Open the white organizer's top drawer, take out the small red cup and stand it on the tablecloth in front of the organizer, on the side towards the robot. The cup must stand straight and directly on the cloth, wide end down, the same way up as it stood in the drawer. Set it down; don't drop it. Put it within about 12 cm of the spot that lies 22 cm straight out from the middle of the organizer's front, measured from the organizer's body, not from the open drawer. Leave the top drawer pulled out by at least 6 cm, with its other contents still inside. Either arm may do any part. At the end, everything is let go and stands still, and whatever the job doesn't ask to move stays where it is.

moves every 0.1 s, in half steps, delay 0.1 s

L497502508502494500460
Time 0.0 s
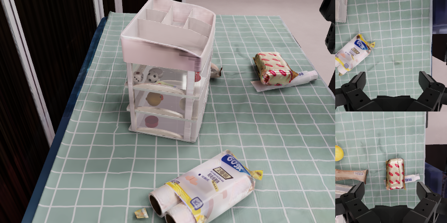C539 R576541466497600500600503493085e697460458 L568544342499600501600501491085e686459333

L495506516504488500460
L487516539508476503460
L481524557510464505469
L476530574512454505479
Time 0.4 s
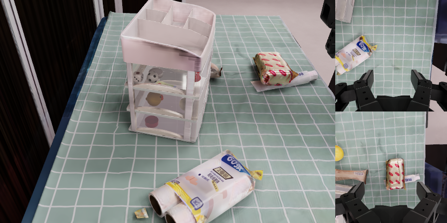C539 R576541466497600500600503493085e697460458 L566546347498600504600502506056e685459333

L475530582514446505489
L471534586515446507500
L471538586517446509500
L467542584517446511500
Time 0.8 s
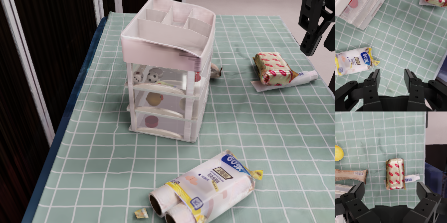C539 R576541466497600500600503493085e697460458 L561552363490599513590504544040e680457336

L465544583517448513500
L463548583519450518500
L463550581518450520500
L462554577518452524500
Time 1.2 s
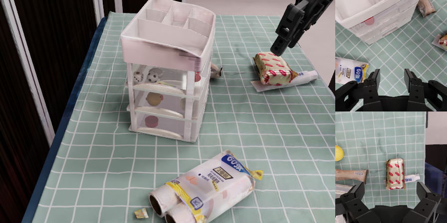C539 R576541466497600500600503493085e697460458 L554561380473595519566504575040e672455340

L460556577518454526500
L461552565516460525500
L465548555512466521500
L470534544509472517500
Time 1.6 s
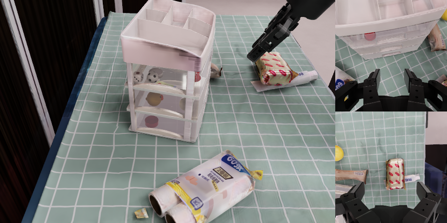C539 R576541466497600500600503493085e697460458 L547571394452586518539502592040e657453349

L473530538509474515500e463522583
L481528537509480513500e470520572
L487526531507484511500e475520562
L490520521505490506500e482514543
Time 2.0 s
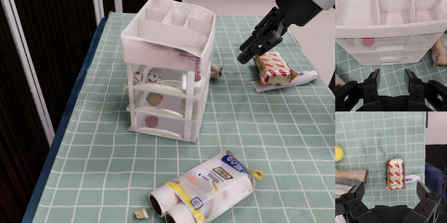C539 R576541466497600500600503493085e697460458 L543575399444581515528501596040e651455359

L495510512502494504500e492508523
L498502504
hold
hold
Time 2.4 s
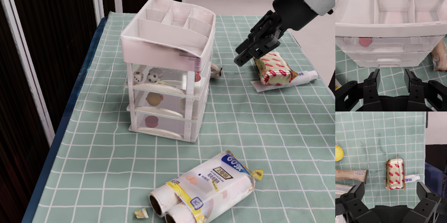C539 R576541466497600500600503493085e697460458 L542577401441580514524501597040e649457364

hold
hold
L490504501500500498500
L480510500500500496500
L462522499499500492500
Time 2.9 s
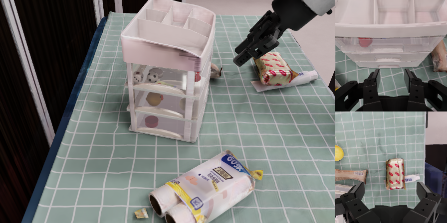C539 R576541466497600500600503493085e697460458 L541578401442580514524501597040e647457364

L454528500499502490500
L455524504501502492500
L463516507502500494500
L473512512
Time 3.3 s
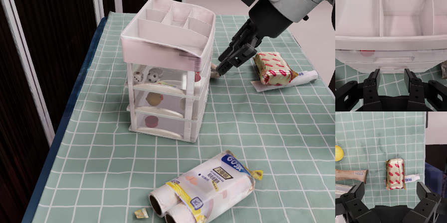C539 R576541466497600500600503493085e697460458 L532582400446583513524500597040e637459365

L473508510
L477504508
L483504507
L492502505500500500519
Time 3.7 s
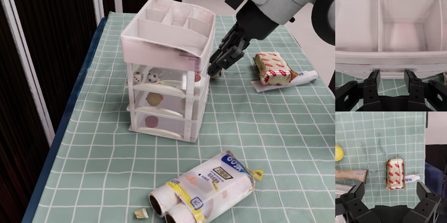C539 R576541466497600500600503493085e697460458 L528584401447584513524500597040e632460365

L496500504500500500519
L500500502500500500516
L498498502500500500506
hold
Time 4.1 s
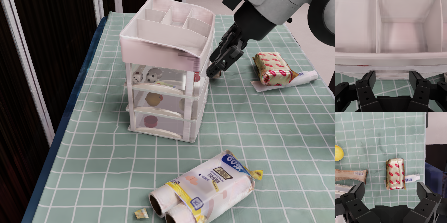C539 R576541466497600500600503493085e697460458 L527585402447584513524500597056e632460366

L498498502
L504498500
L508498499
L522498496
L533498493
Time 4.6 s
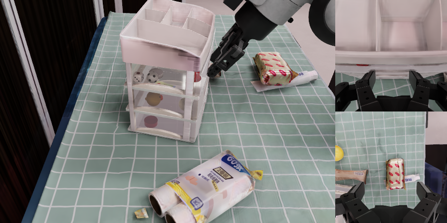C539 R576541466497600500600503493085e697460458 L528585402447584513523500597056e633460366

L551498488
L559498487
L566498483
L566498483
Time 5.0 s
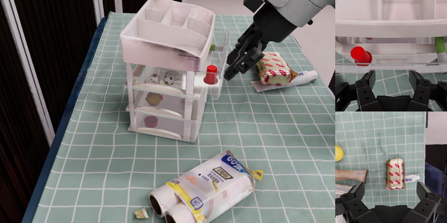C539 R576541466497600500600503493085e697460458 L538585399447584513523500597056e639458364

L566498483
L566498483
L557498487
L547498490
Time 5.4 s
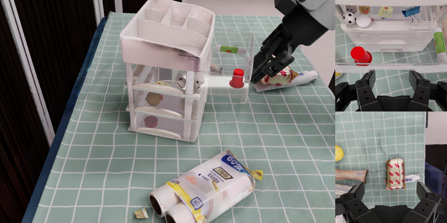C539 R576541466497600500600503493085e697460458 L551585396447584513523500597056e647456361

L529498494
L518498495
L508500497500502500491
L504500498500502500491
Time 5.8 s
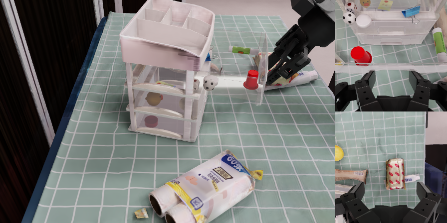C539 R576541466497600500600503493085e697460458 L556584395447584513524500597056e651455359

L502500500500500500491
L502504498
L504504498e490498495
L500500500
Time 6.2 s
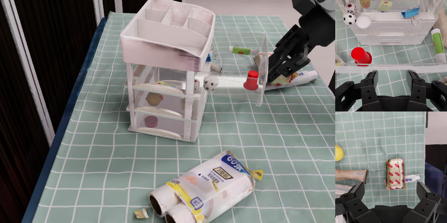C539 R576541466497600500600503493085e697460458 L556584395447584513524500597047e651455358

L500500500
hold
L502504496
hold
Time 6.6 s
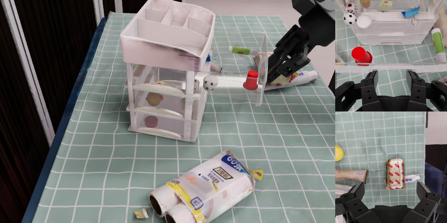C539 R576541466497600500600503493085e697460458 L556584395447584513524500597046e651455358

hold
L514496495498500498500
L529490492498500494500
L535466485495500484486
L532446482492500473486
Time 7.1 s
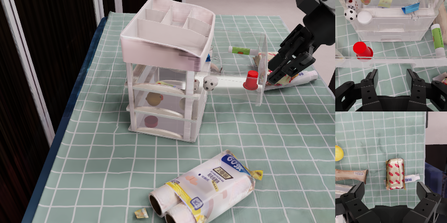C539 R576541466497600500600503493085e697460458 L560583394450586512524500597045e657455357

L508420477489500461489
L492414477490500455500
L452440468488498453500e457496533
L426466468488500455500e378470520
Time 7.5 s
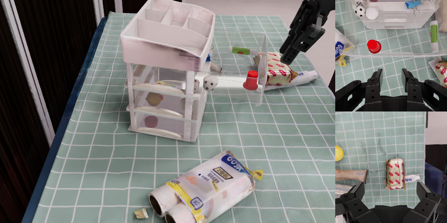C539 R576541466497600500600503493085e697460458 L561569389474596506524500597032e678460358

L427502480493502465500
L439510487496500476500
L466510493495500486500
L480504500495500490500
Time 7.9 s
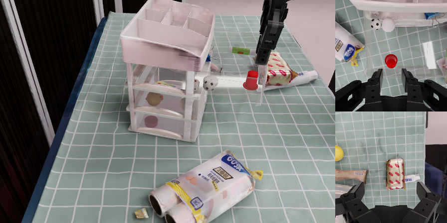C539 R576541466497600500600503493085e697460458 L547568384497600501524500597032e655455358

L492500501
hold
hold
L502502502
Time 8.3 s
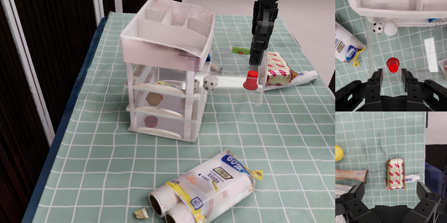C539 R576541466497600500600503493085e697460458 L545568384500600500524500597032e649454356

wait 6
L502516500
L504534502
L502554502
L498560502
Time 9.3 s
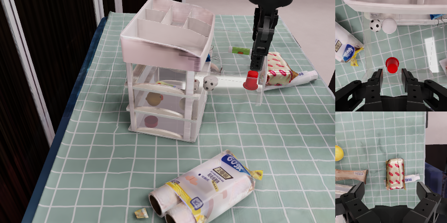C539 R576541466497600500600503493085e697460458 L546572384500600499524501597032e647454355

L496546500
L498530502
L498510502500500502468
L500504504500500502468
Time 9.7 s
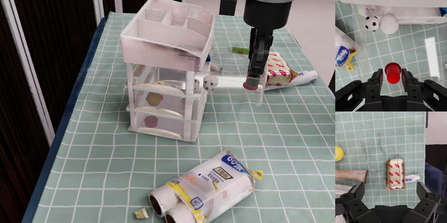C539 R576541466497600500600503493085e697460458 L546580384500600500524500597030e639454349

L500500500500500502472
L500500500500500500479
L500500500500500500479
L500500500502500500479
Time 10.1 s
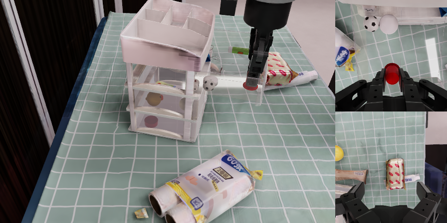C539 R576541466497600500600503493085e697460458 L546580384499600499524501597021e639454350

L500486500
L500472500
L502438500
L504416502
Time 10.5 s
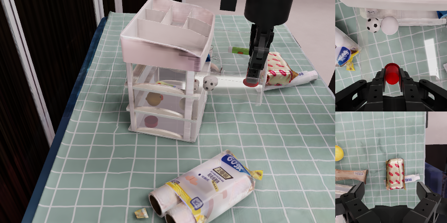C539 R576541466497600500600503493085e697460458 L546577384499600500524500597021e643454352

L502424500
L504450500
L502484498
L500492498
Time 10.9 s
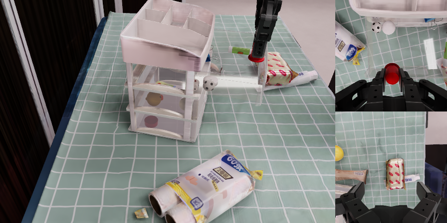C539 R576541466497600500600503493085e697460458 L546564384499600500524500597021e653455358

hold
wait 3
L516498503
L532498505
L575498510
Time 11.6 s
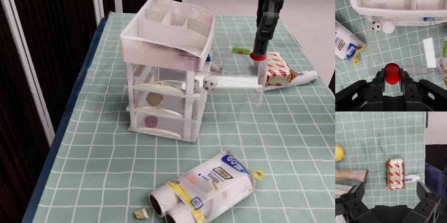C539 R576541466497600500600503493085e697460458 L548563385500600500524500597021e657456359

L607498515
L631512519498500500490
L633526519
L585582511
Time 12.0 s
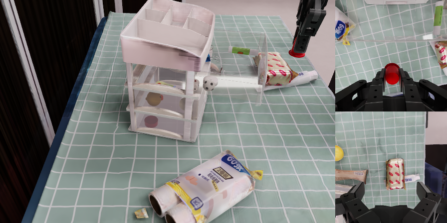C539 R576541466497600500600503493085e697460458 L570565388500600499524501597021e676460363

L538624503
L498656500
L490650503
L490626505
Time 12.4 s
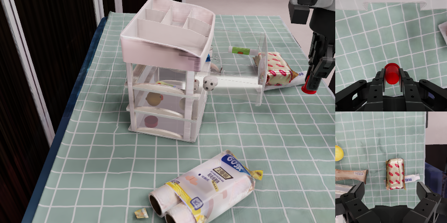C539 R576541466497600500600503493085e697460458 L579589389501600499524501597021e671459362

L494612504
L492578503
L494564505e440524549
L499556516e461526557
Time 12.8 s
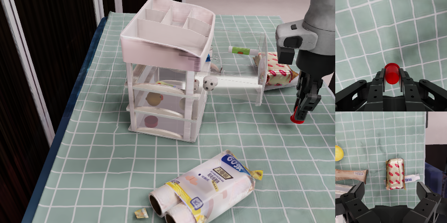C539 R576541466497600500600503493085e697460458 L578606388501600498523502597021e645456361

L499550510e471526558
L500534506e479518538
L497512508
L500500500
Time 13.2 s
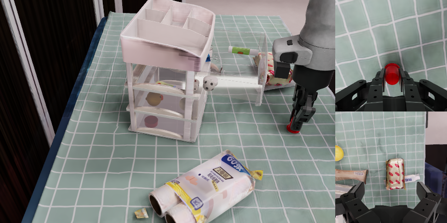C539 R576541466497600500600503493085e697460458 L578614388500600499523501597021e640460369

L500500500500500500490
L496498494
hold
L500498504
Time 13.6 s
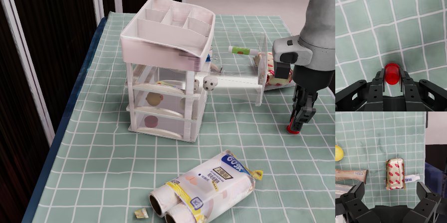C539 R576541466497600500600503493085e697460458 L578614387501600498523501597021e640460369

L500498504
hold
hold
hold
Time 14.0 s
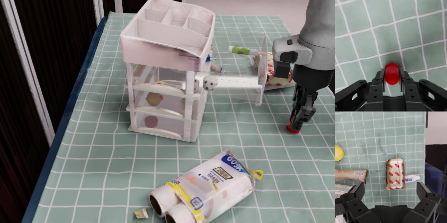C539 R576541466497600500600503493085e697460458 L578614388500600498523502597021e640460369

hold
hold
L500500500500500500530
L500500500500500500530
L502490500500500500530
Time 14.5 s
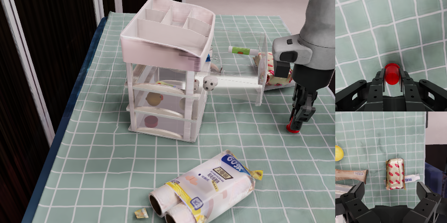C539 R576541466497600500600503493085e697460458 L578613388500600498523501597025e640459368

L502480500500500500521
L506454498500500500512
L506436496
L510422497e597482464
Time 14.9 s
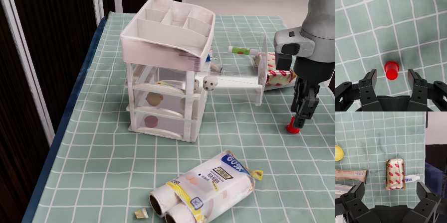C539 R576541466497600500600503493085e697460458 L577608388500600499524501597051e643457363

L512410497e645498498
L508410501e648506508
L505414510e630508501
L505440514508502501500e583506493
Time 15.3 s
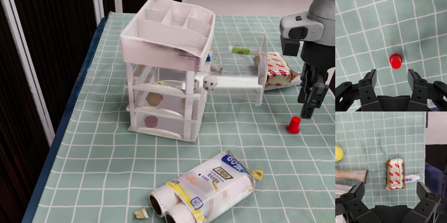C539 R576541466497600500600503493085e697460458 L579599386500600496523504597051e655456361

L504478506
L498508494
L494502500
L498498504
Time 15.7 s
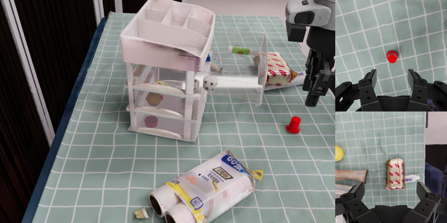C539 R576541466497600500600503493085e697460458 L579594387501600499524501597051e664456360

hold
hold
hold
hold
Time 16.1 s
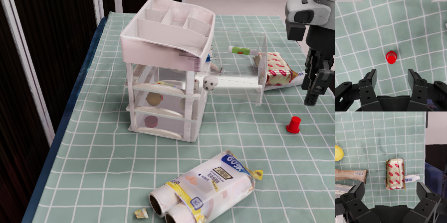C539 R576541466497600500600503493085e697460458 L579593388500600499524501597051e664457360

hold
hold
hold
hold
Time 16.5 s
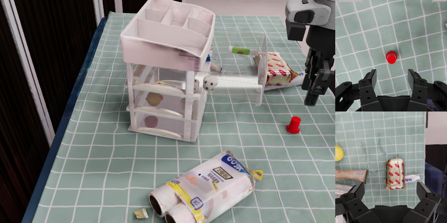C539 R576541466497600500600503493085e697460458 L579593388500600499524501597051e664457360

hold
hold
hold
hold
